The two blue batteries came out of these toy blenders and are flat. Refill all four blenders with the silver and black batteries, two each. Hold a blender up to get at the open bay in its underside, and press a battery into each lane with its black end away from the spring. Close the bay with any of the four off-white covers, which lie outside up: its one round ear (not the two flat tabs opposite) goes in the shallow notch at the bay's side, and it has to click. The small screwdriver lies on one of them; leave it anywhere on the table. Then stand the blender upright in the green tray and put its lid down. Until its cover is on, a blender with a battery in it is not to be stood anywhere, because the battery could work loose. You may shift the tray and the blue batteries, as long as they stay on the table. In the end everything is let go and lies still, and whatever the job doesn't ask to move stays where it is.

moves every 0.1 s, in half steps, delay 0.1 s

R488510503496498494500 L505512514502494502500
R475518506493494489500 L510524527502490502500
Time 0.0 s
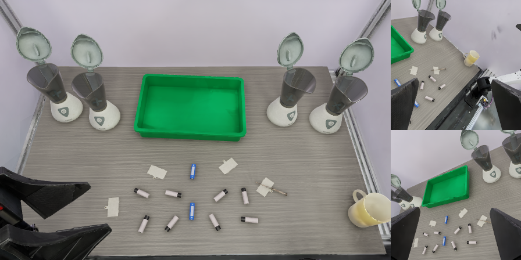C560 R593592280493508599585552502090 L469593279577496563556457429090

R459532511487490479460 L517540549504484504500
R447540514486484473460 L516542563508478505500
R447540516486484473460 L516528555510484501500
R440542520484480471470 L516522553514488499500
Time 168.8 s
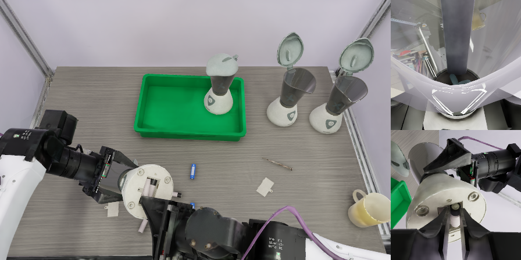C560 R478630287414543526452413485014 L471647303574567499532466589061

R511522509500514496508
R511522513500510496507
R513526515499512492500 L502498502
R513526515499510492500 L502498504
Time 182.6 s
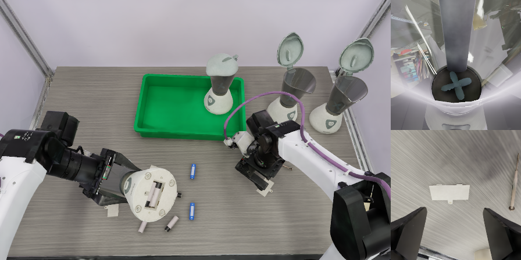C560 R557698328496600507562497579073 L471647303574568498532468589060

R506508478488502499500
R505506480490502499500
R505504482490502497500
R505502484492500497500
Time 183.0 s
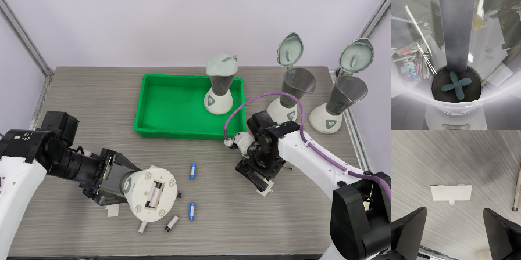C560 R557699327496600505562499578073 L471647303574568498532468589060

R503500490
R502500494
hold
hold
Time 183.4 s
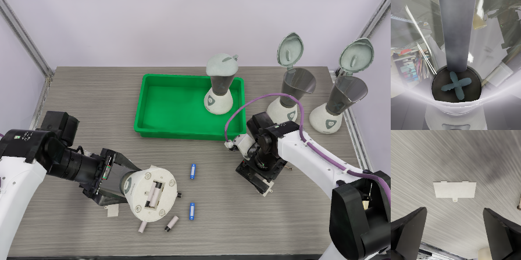C560 R558699325497600502562500578073 L471646303574568498532468589060

hold
R498498504
R500514502
R500526502
R502534500
R500528502
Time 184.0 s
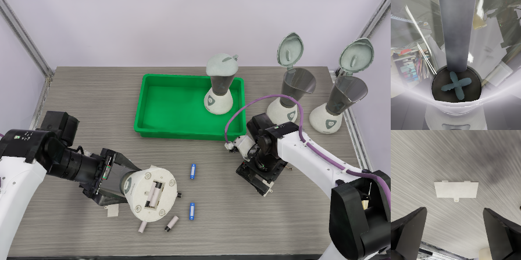C560 R559702323498600500562502578073 L471646303574568498532468589060

R497522508506498502500
R495518514508498503500
R495520512508498503500
R495516512506498502500
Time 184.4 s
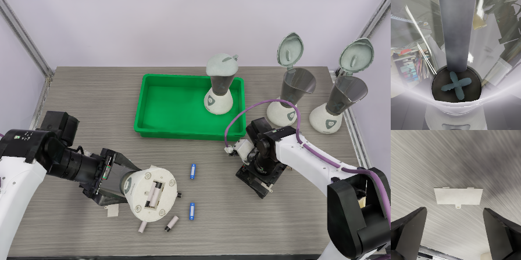C560 R559705323498600500562501578073 L471646303574568498532468589060

R497512512
R497510510
R497506510
R497506508
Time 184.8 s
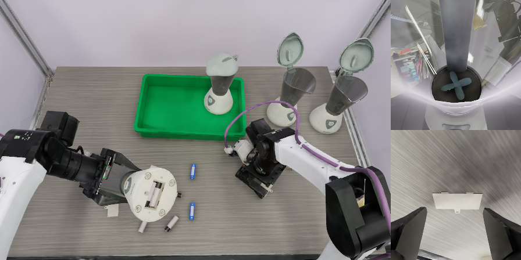C560 R558706324497600501562501578073 L471646303574568498532468589060

R497504508
R498506506
R498510506
R500514504
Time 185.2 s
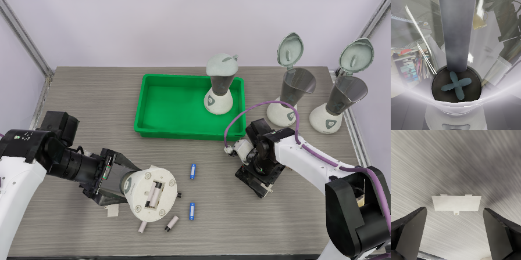C560 R558706324497600502562501578073 L471646303574568498532468589060

R500514504
R498510504
R498504504
R500504504
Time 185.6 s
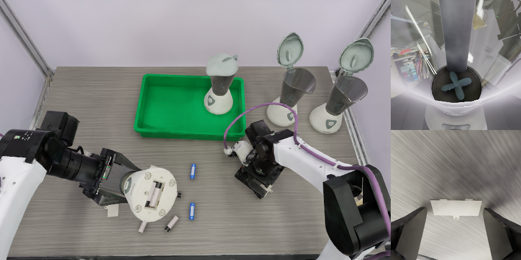C560 R558708324497600501562501579073 L471646303574568498532468589060

R498504504
R498504504
R498504504
R500504504
R500504504
R498504504
R498504504502500500460
R500504504502500500460
R498504502500500500460
R498504500500500500460
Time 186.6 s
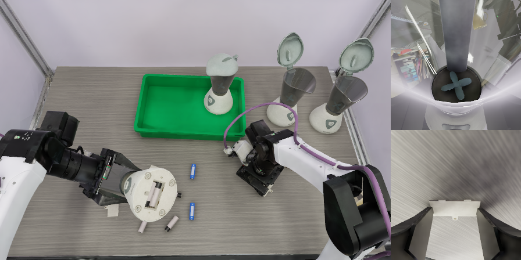C560 R558708325497600502562500579056 L471646303574568498532468589060

R498504500500500500460
R498504500500500500460
R500496500
R500488500
R500468500
R498448500
R490436499500506504490 L499504514502498496490
